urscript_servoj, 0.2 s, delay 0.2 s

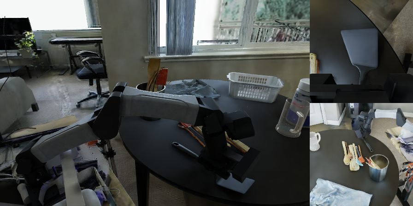R joints -43 154 145 -63 -9 51, 447 -339 35, 33 -11 -94, -94 3 -34, 38. Camera 4 -559 498, 59 67 -45, 74 -67 -1
servoj([-0.7550, 2.6797, 2.5269, -1.0930, -0.1491, 0.8941])
rq_move(122)

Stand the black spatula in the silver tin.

servoj([-0.7500, 2.7062, 2.5200, -1.1022, -0.1483, 0.8923])
rq_move(123)
